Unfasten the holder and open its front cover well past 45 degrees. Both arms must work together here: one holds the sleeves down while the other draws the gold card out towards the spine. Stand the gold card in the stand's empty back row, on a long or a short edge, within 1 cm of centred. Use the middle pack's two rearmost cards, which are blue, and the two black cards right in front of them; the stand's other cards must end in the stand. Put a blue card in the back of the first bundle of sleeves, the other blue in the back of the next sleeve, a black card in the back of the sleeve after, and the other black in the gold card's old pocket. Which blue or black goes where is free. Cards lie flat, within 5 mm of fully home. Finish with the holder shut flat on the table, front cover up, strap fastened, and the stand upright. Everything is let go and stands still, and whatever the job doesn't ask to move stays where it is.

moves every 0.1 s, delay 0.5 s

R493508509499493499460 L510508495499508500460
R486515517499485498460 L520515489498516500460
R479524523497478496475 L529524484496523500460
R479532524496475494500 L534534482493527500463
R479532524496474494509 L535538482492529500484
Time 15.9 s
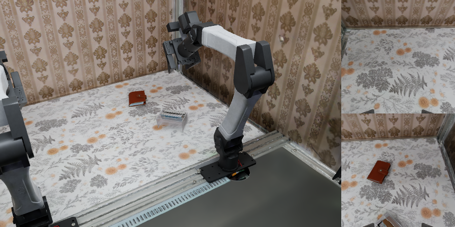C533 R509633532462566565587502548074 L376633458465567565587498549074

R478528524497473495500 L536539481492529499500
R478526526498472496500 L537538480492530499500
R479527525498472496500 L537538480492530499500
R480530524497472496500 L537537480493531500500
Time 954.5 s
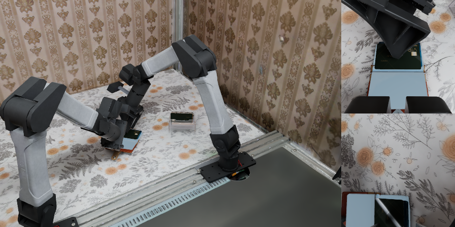C533 R462684504450585482523533592056 L456686476516573566597500477000

L499505496
L499505496
L499504496
L499504497
L499504497
L499504497
L499504497
L499504497
L499504497
L499504497
R500501500 L499504497
R499501497 L499504497
R499501495 L499504497
R498501493 L499504497
R498501491 L499504497
R497500489 L499504497
R497500487 L499504497
R497500485 L499504497
R496500483 L499504497
R496500483 L499504497
R497499484497498500500 L499504497
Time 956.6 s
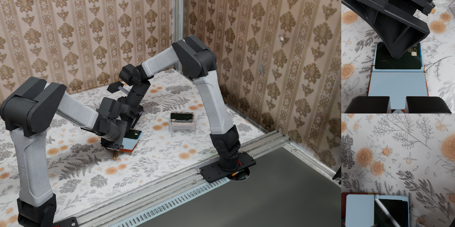C533 R462684504450585483524532592056 L456687476516573567597500477000

R497499484496498500500 L499504497
R497499484496498501500 L499504497
R497499484496498501500 L499504497
R497499484496498501500 L499504497
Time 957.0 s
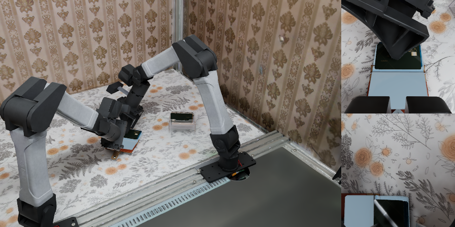C533 R461685504450586486525529592056 L456687476516573567597500477000

R497499484496498501500 L499504497
R497499484496498501500 L499504497
R497499484496498501500 L499504497
R497499484496498501500 L499504497
R497499484496498501500 L499504497
R497499484496498501500 L499504497
R497499484495498501500 L499504497
R498498488495498501500 L499504497
R499498492496498501500 L499504497
R499498493496498501500 L499504497
R500498496496498501500 L499504497
R501497498496498501500 L499504497
R501497501495499501500 L499504497
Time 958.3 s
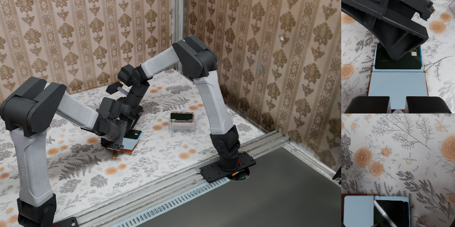C533 R461685504451586487525528593056 L456687476516573567597500477000

R500497500495499501500 L499504497
R499497501496499501500 L499504497
R499496501497500501500 L499504497
R499496501 L499504497
R499495501 L499504497
R499495501 L499504497
R498495502 L499504497
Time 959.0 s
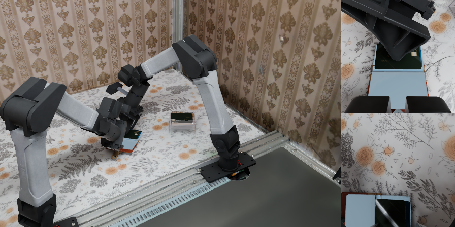C533 R462685503451586485523529593056 L456687476516573567597500477000

R498495504 L499504497
R498495504 L499504497
R498495504 L499504497
R498495504 L499504497
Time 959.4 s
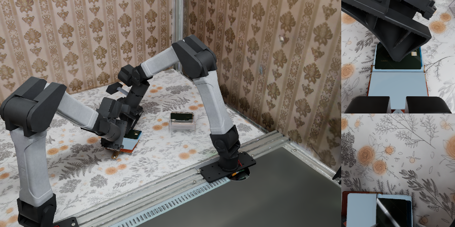C533 R462685503451586484523531592056 L456687476516573567597500477000

R498496505 L499504497
R498496505 L499504497
R498496504 L499504497
R499497503 L499504497
R500498502 L499504497
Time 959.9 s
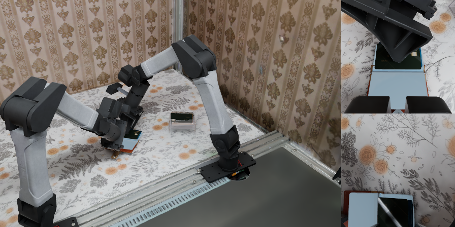C533 R462684502451586482523532592056 L456687476516573567597500477000

L499504497
L499504497
L499504497
L499504497
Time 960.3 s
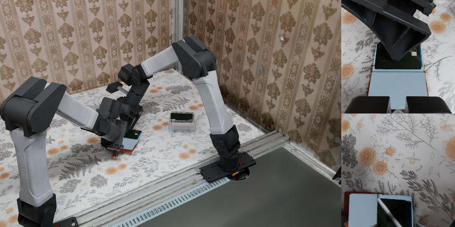C533 R461684503451585482523532592056 L456687476516573567597500477000

R500499499 L499504497
R499500497 L499504497
R499500496 L499504497
R499500494 L499504497
R498500493 L499504497
R498500492 L499504497
R499500492 L499504497
R499501491 L499504497
R499501491 L499504497
R500501491 L499504497
R501501491 L499504497
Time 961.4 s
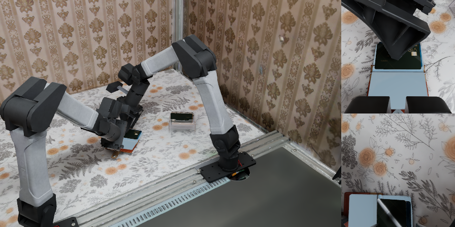C533 R461684503450585482523533592056 L456687476516573567597500477000

R501501491 L499504497
R501501491 L499504497
R501501491 L499504497
R502500493 L499504497
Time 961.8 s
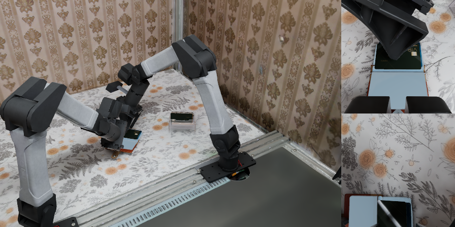C533 R461683503450585483524533591056 L456687476516573567597500477000

R501498497 L499504497
R501498497 L499504497
R500498498 L499504497
R500498498 L499504497
R500498498 L499504497
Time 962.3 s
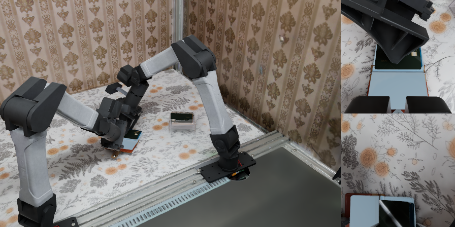C533 R461684502450585482524533591056 L456687476516573567597500477000

R500499498 L499504497
R500499498 L499504497
R500500498 L499504497
L499504497
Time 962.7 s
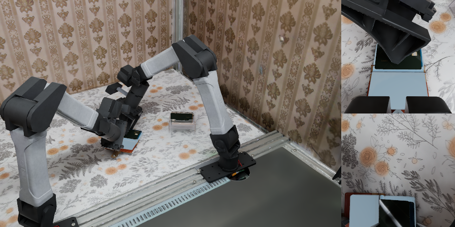C533 R461684502451585484524531592056 L456687476516573567597500477000

L499504497
L499504497
L499504497
L499504497
L499504497
L499504497
L499504497
L499504497
L499504497
R499500497 L499504497
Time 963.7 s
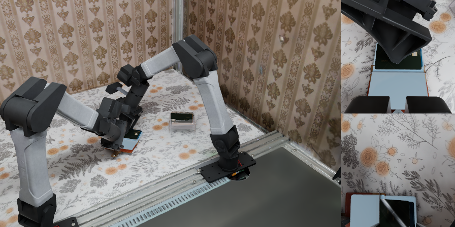C533 R461684502450585484524531592056 L456687476516573567597500477000

R499499496 L499504497
R498499495 L499504497
R497499494 L499504497
R497499493 L499503497
R497499492 L499503497
R497497492 L499503497
R497496492 L499503497
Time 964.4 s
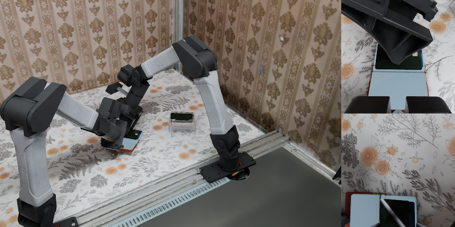C533 R461684501451585484524531592056 L456687476516573567597500477000

R497495492 L499503498
R497494492 L499503497
R497493493 L499503497
R496493493 L499503497
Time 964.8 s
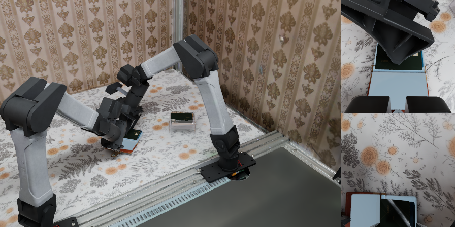C533 R461683501451586485524530592056 L456687476516573567597500477000

R495494494 L499503498
R495495494 L499503497
R495496494 L499503497
R495496494 L499503497
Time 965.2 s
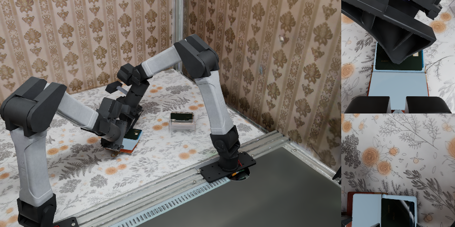C533 R461682501450586486524529592056 L456687476516573567597500477000

R495496494 L499503497
R495497495 L499503497
R495498495 L499503497
R496499495 L499503497
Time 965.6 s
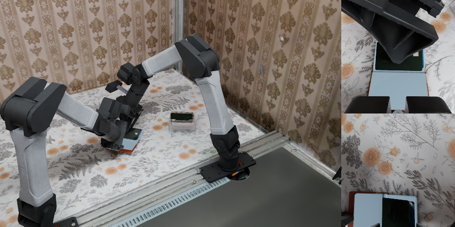C533 R461682501450586486524529592056 L456687476516573567597500477000

R496499496 L499503497
R496499496 L499503497
R496500496 L499503497
R498501496 L499503497
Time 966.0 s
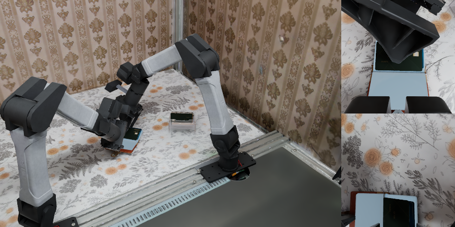C533 R461681501451586486525530592056 L456687476516573567597500477000

R498501496 L499503497
R498501496 L499503497
R498501496 L499503497
R498501496 L499503497
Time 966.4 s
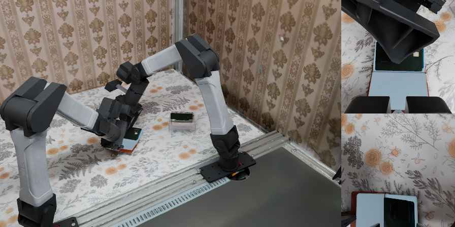C533 R461680500451586486525530592057 L456687476516573567597500477000

R498501496 L499503497
R498501496 L499503497
R498501496 L499503497
R498498495 L499503497
R497495494 L499503497
R497492493 L499503497
R496490493 L499503497
R496488493 L499503497
R496487494 L499503497
R497488494 L499503497
R497488494 L499503497
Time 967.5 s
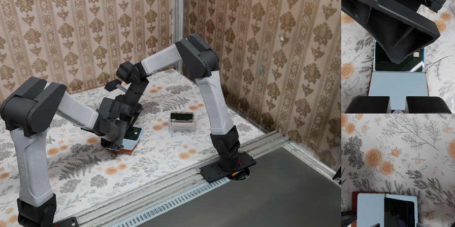C533 R461680500451586485525530592057 L456687476516573567597500477000

R497489493 L499503497
R497490493 L499503497
R498492494 L499503497
R498494495 L499503497
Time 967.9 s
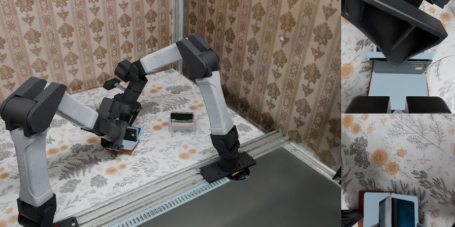C533 R461677498452586484525531592057 L456687476516573567597500477000

R499497497500500500495 L499503497
R499500499500500500495 L499503497
R501503503 L499503497
R503505508503502499500 L499503497
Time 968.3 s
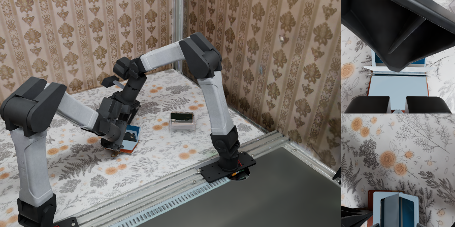C533 R460673495451585483524532592057 L456687476516573567597500477000

R504507512504503498500 L499503497
R506508517506504497500 L499503497
R507509521507504497500 L499503497
R508509524508504497500 L499503497
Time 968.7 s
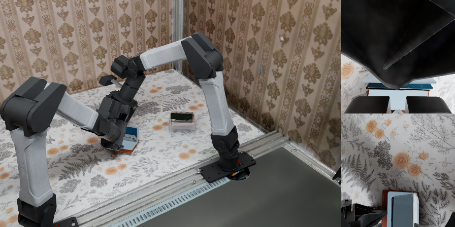C533 R458670489449583477521538590050 L456687476516573567597500477000

R508509525508504497500 L499503497
R508509525509504497500 L499503497
R508509525508504497500 L499503497
R508509525508504497500 L499503498
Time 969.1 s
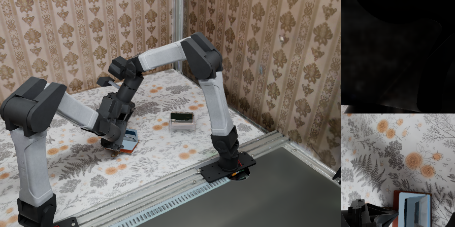C533 R456669484448581472519542589051 L456687476516573567597500477000

R508509523508504497500 L499503497
R508509521508504497500 L499503497
R507508518507503497500 L499503497
R506507512505502497500 L499503497
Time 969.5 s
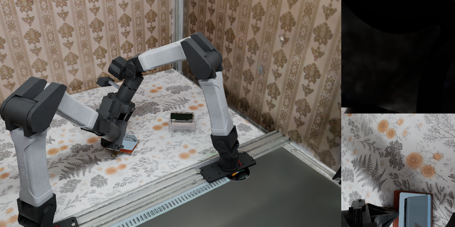C533 R456669484448581472519542589051 L456687476516573567597500477000

R503504506503501498500 L499503497
R502503502 L499503497
R501502500 L499503497
L499503497
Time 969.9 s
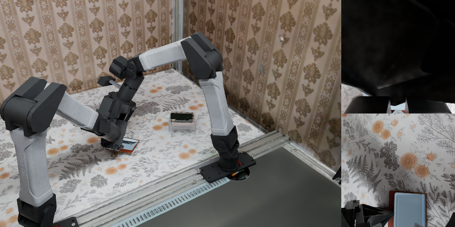C533 R457669487449582476521539590051 L456687476516573567597500477000

L499503497
L499503497
R500497503499500500495 L499503497
R501493507499500500495 L499503497
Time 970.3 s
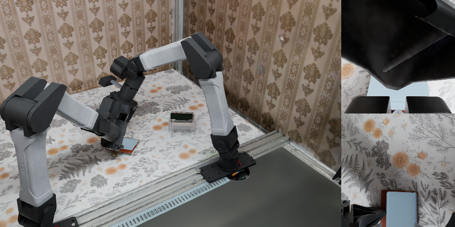C533 R458671490450584480523535591051 L456687476516573567597500477000

R502489511500500501492 L499503497
R499485514 L499503497
R498481514500499503500 L499503497
R501480513500498503500 L499503497
R510480512505496501490 L499503497
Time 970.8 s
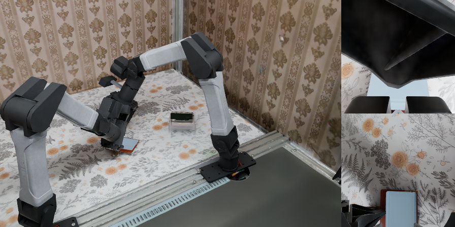C533 R459671490451585480523535591046 L456687476516573567597500477000

R517480511511495499495 L499503497
R525476511516494499490 L499503497
R533470513520494499490 L499503497
R541471512521494497490 L499503497
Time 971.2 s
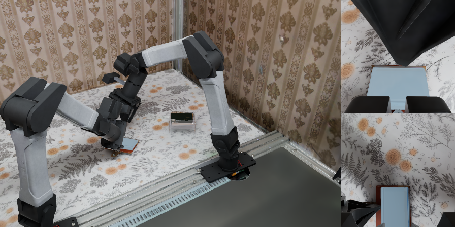C533 R462668494452586481525534590040 L456687476516573567597500477000

R543475513521494495493 L499503497
R544481513521494494490 L499503497
R544484514521495493495 L499503497
R544487515519495494495 L499503497
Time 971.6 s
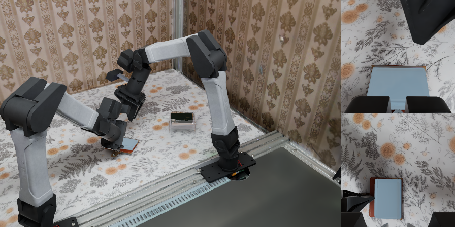C533 R468665497455588486522526594022 L456687476516573567597500477000

R543490515517496494500 L499503497
R542495516515496495500 L499503497
R539497516515495495500 L499503497
R537498517515495496500 L499503497
